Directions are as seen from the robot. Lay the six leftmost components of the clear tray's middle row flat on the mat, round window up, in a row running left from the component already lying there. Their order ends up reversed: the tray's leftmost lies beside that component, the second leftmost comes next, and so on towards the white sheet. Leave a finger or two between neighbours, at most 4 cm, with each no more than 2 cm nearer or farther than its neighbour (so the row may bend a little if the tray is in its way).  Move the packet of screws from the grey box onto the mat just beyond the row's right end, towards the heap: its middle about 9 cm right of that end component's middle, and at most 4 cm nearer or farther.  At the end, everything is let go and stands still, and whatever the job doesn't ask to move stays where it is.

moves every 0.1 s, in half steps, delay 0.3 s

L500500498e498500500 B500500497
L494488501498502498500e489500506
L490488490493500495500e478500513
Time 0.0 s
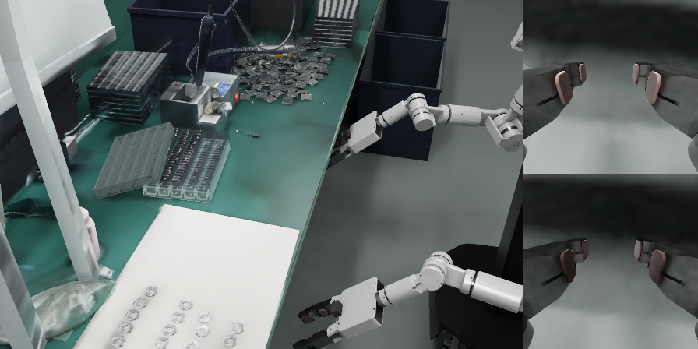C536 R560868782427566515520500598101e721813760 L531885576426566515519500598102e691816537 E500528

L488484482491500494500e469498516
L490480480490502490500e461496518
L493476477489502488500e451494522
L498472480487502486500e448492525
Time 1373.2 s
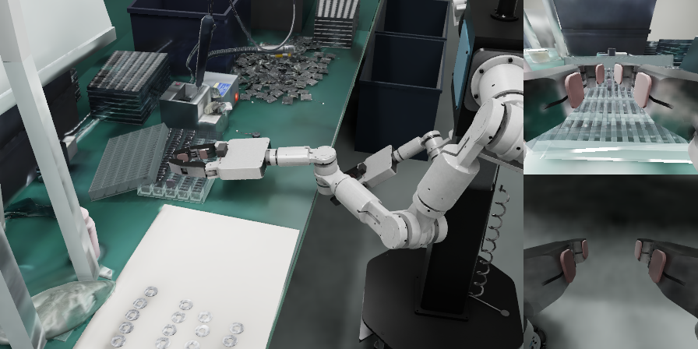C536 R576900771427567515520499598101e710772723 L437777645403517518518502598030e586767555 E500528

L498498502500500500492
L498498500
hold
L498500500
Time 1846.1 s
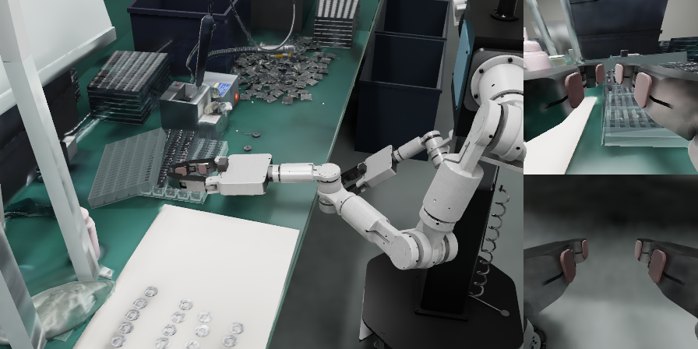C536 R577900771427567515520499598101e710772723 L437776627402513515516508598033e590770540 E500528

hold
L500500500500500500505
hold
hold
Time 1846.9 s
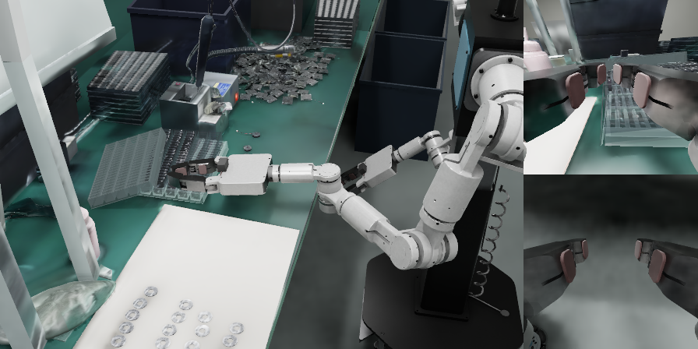C536 R577900771427567515520499598101e710772723 L437776627402513515516508598029e590770540 E500528

hold
hold
hold
hold
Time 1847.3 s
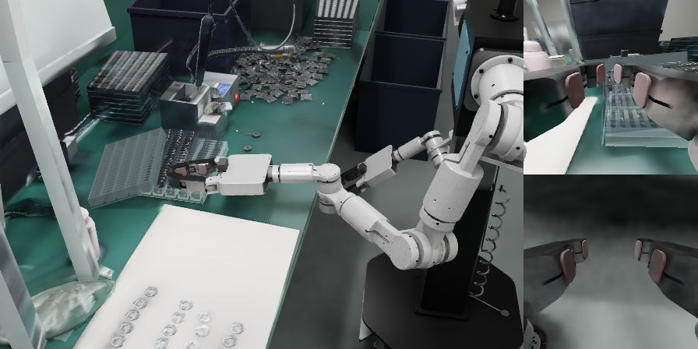C536 R577900771427567515520499598101e710772723 L437776626402513515516508598031e590770540 E500528

hold
hold
hold
hold
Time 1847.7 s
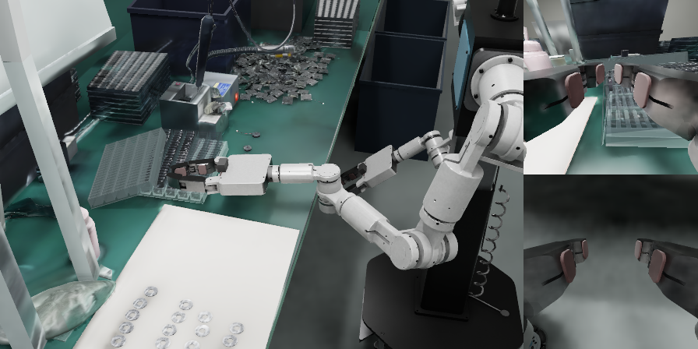C536 R577900771427567515520499598101e710772723 L437776626402513515516508598030e589770540 E500528

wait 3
L498502500
L498502500500500500493
L498500500500500500493
L498500500
L498502500
L498500500
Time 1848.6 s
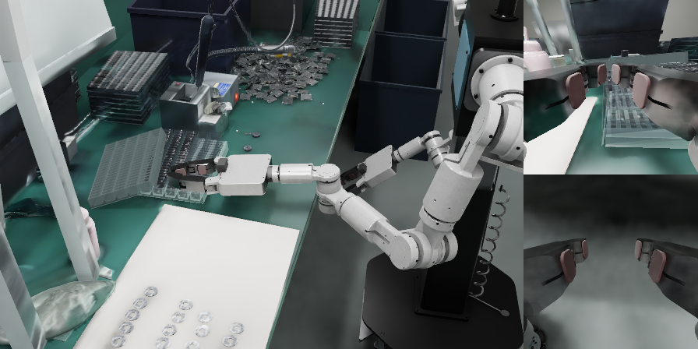C536 R577900771427567515520499598101e710772723 L437776626402513515516508598021e589770540 E500528

L498500500
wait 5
L500500498
hold
L500498500
L500496500
L500494500
L500492500
L500494500
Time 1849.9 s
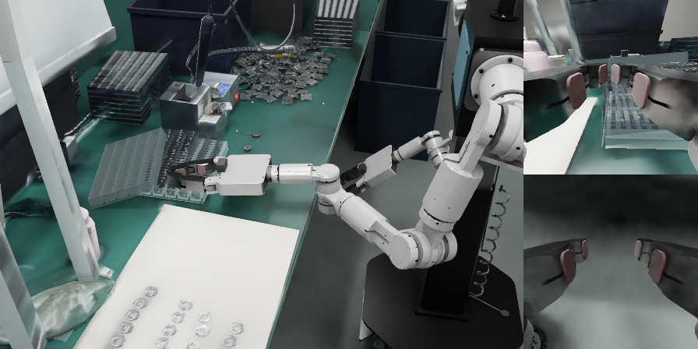C536 R577900771427567515520499598101e710772723 L437776626402513515516508598021e589770540 E500528

L500494500
L500492500
L500492500
L500494500
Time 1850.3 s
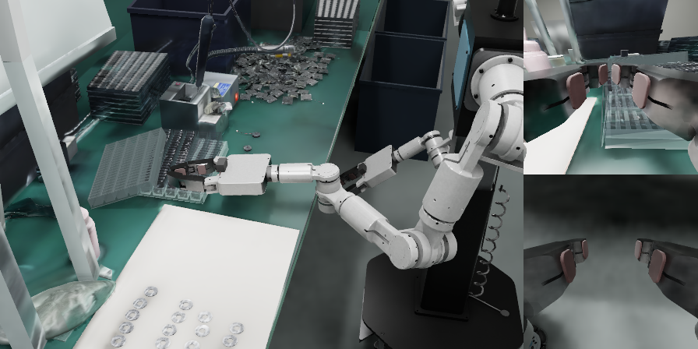C536 R577900771427567515520499598101e710772723 L437776627402513515516509598021e589770540 E500528

L500494498
L500494500
L500496500
hold
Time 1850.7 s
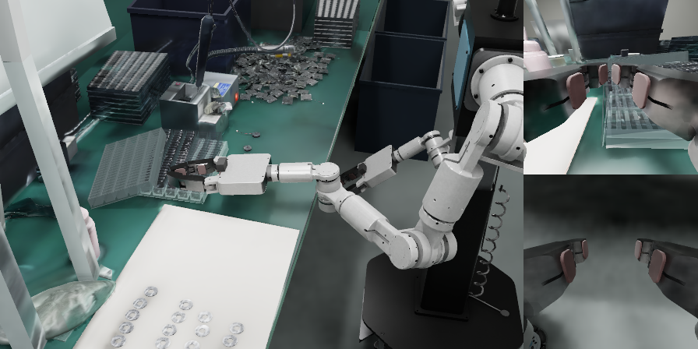C536 R577900771427567515520499598101e710772723 L437776626402514515516509598021e589770540 E500528

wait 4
L500494500
L500488500
L503480505505498487537
L506476511509496472537
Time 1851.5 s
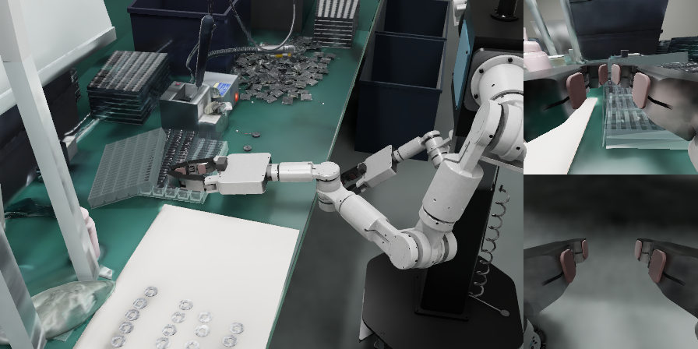C536 R577900771427567515520499598101e710772723 L437776626402514515516509598021e589770542 E500528

L507480523509498472529
L503486528506498478518
L501488524502498481505
L500492518502500487500
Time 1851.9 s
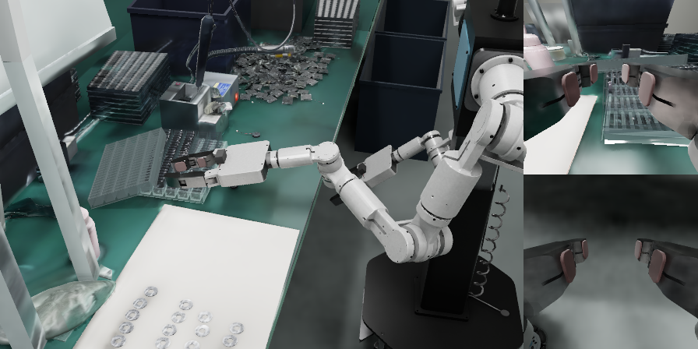C536 R576900771427567515519499598101e710772723 L438772628405529514515502599072e586768547 E500528

L499492516500500490520
L501498516500498488521
L500494518502498487505
L499494516502500487500e466468515
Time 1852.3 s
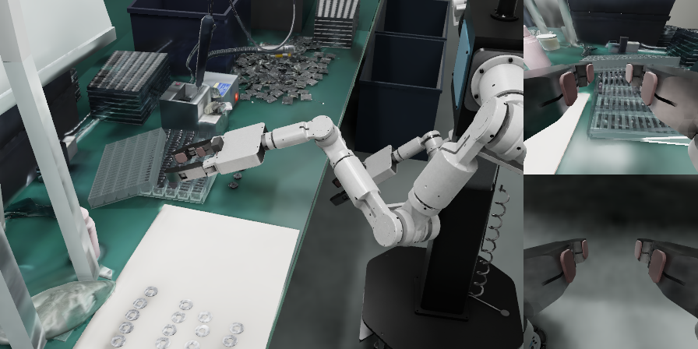C536 R576900771427567515520499598101e710772723 L439772631409540513514500599091e580763555 E500528

L499494515502500489500e467468507
L498492511501500494500
L500496510500500490509
L502498510500498488507
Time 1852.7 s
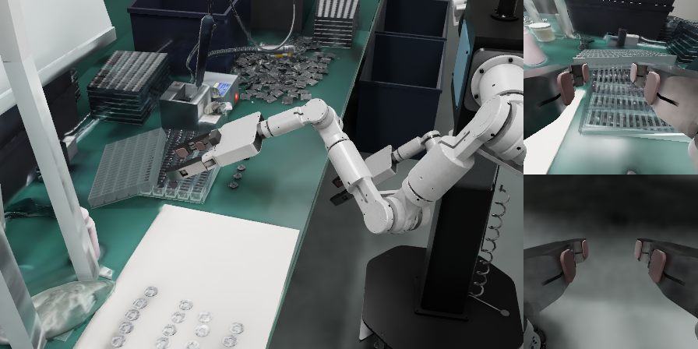C536 R576900771427567515520499598101e710772723 L439771635413548513513498599095e575757560 E500528

L500494508500498490500e467462509
L500498508500500490500e464462501
L499494506498500490500
L501496504498500492500
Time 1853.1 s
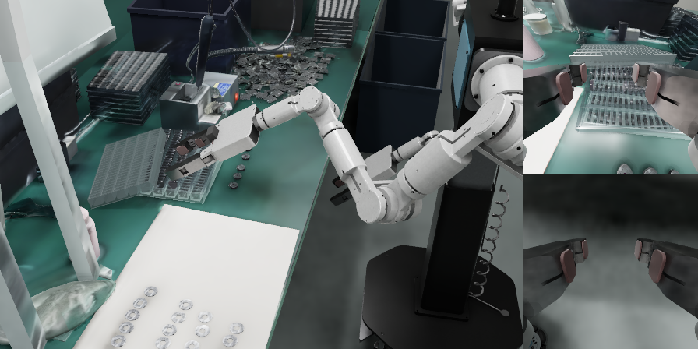C536 R576900771427567515519499598101e710772723 L440771637417555512512496599102e570752564 E500528

L499496506
L500500502499500494500e477472496
L503502504500498488500e469460498
L499496504500500490500
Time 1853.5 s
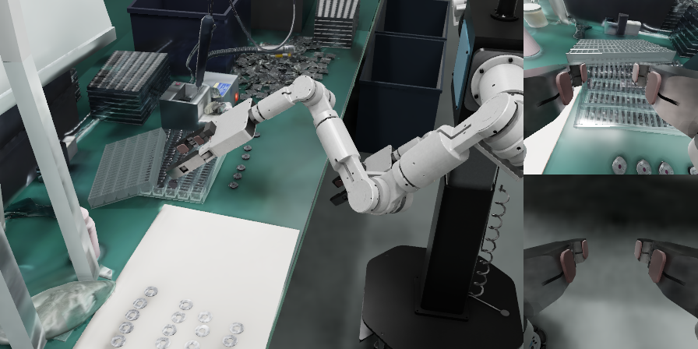C536 R576900771427567515520499598101e710772723 L440771638420560512512497599102e565746565 E500528

L498496502498500492500
L503500504498498490500
L503500506500500490500e476460503
L501498504500500492500e475462495
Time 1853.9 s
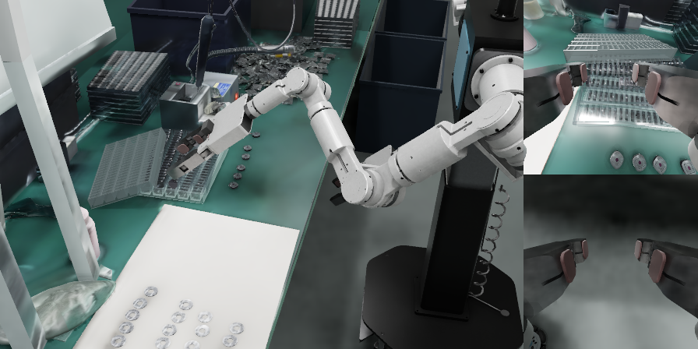C536 R576900771427567515519499598101e710772723 L440772638426566511511497599101e561739565 E500528

L498496498498498492500
L500498502498500490500
L501498504498500492500
Le489480496
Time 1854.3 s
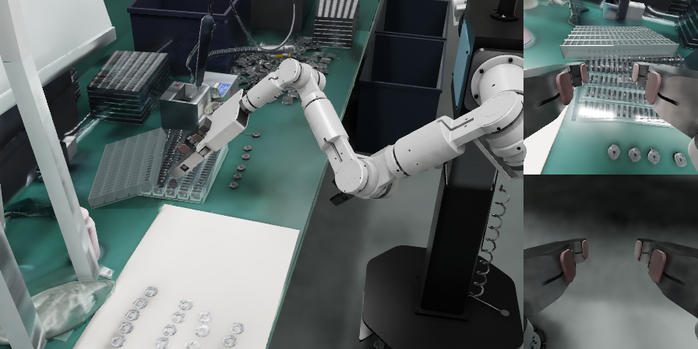C536 R576900771427567515519499598101e710772723 L441773639431571510510496599100e557733567 E500528

Le492488489
L497498496
hold
hold
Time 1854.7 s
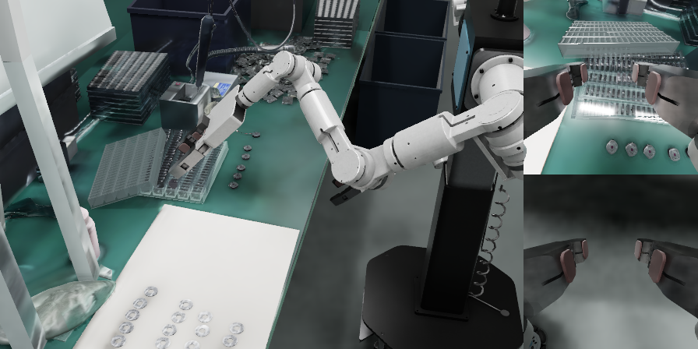C536 R576900771427567515520499598101e710772723 L441773640434574510511497599100e555729568 E500528

hold
hold
hold
hold
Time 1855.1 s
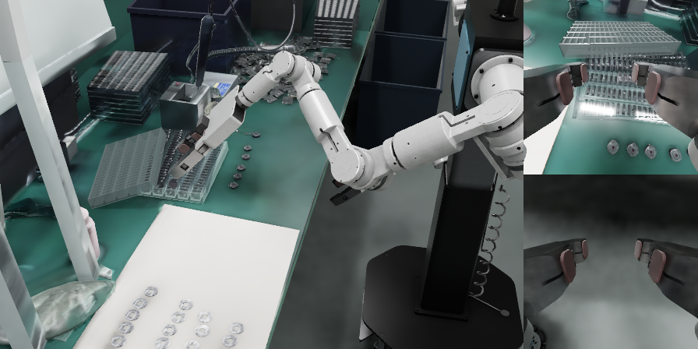C536 R576900771427567515520499598101e710772723 L441773640434574509510497599100e555728568 E500528

hold
hold
hold
hold
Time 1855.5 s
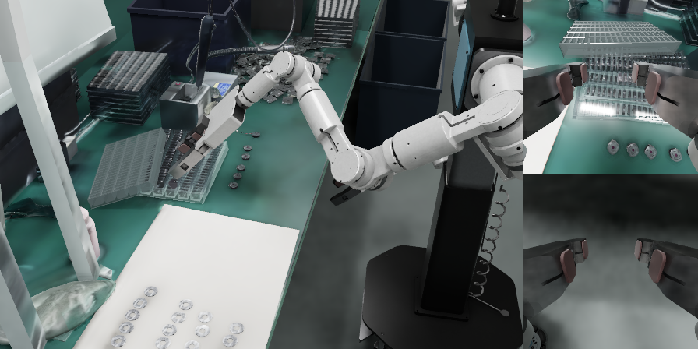C536 R576900771427567515520499598101e710772723 L441773640434574509510497599101e555728568 E500528

hold
hold
hold
hold
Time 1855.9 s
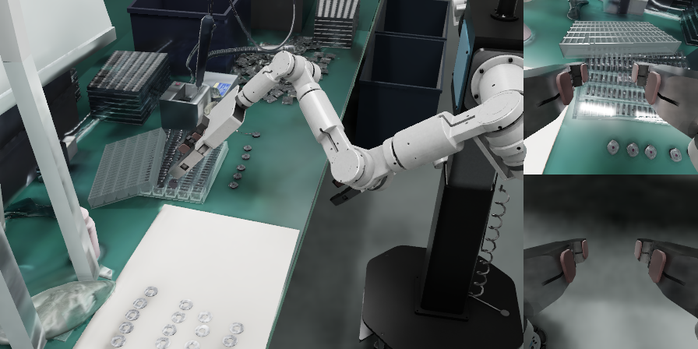C536 R576900771427567515520499598101e710772723 L441773640434574509510497599100e555728568 E500528

hold
hold
hold
hold
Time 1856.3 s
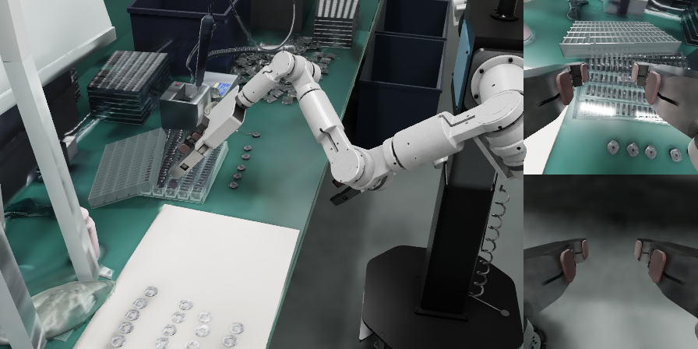C536 R576900771427567515520499598101e710772723 L441773640434574509510497599100e555728568 E500528

hold
hold
hold
hold
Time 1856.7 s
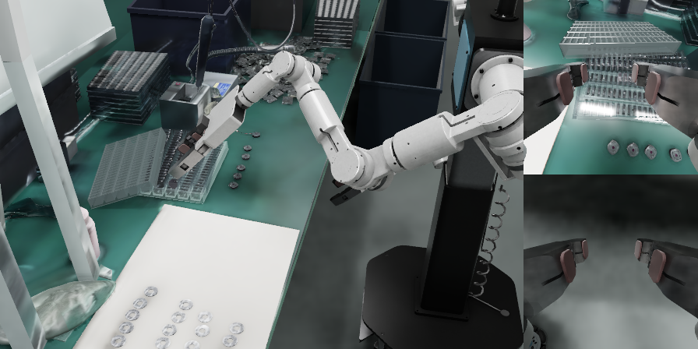C536 R576900771427567515520499598101e710772723 L441773640434574509510497599100e555728568 E500528

hold
hold
hold
hold
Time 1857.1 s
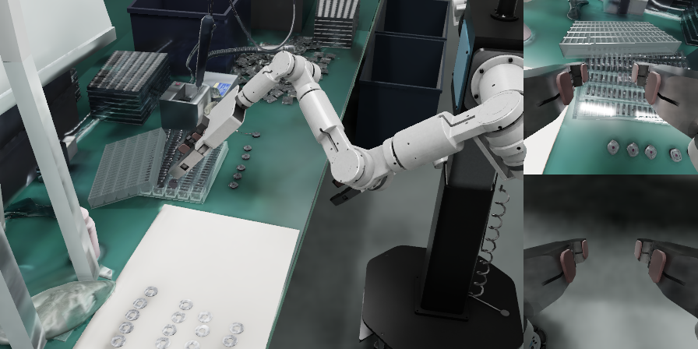C536 R576900771427567515520499598101e710772723 L441773640434574509510497599100e555728568 E500528

hold
hold
hold
hold
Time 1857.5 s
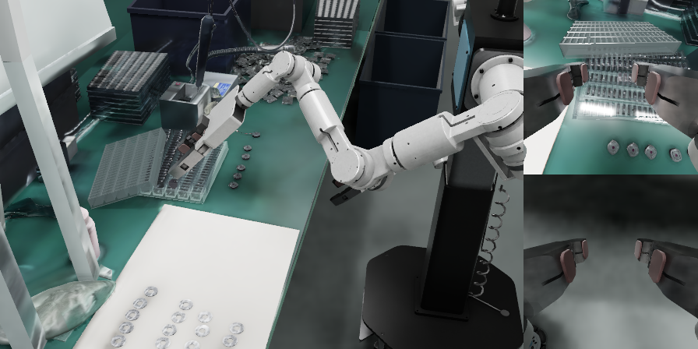C536 R576900771427567515520499598101e710772723 L441773640434574509510497599101e555728568 E500528

hold
hold
hold
hold
